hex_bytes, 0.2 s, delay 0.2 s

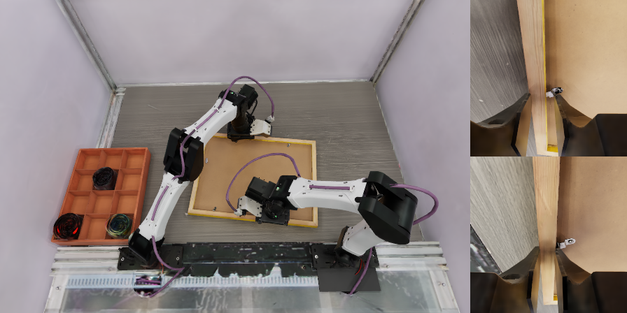R 123 930 288, -9 100 3, 11 -2 99, 15. L -20 926 620, 17 98 11, -13 13 -98, 25. Camera 954, -2 87 50, 100 2 0

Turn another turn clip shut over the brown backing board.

78D8317C880E7FD80296082F8307AF81C8027FD967
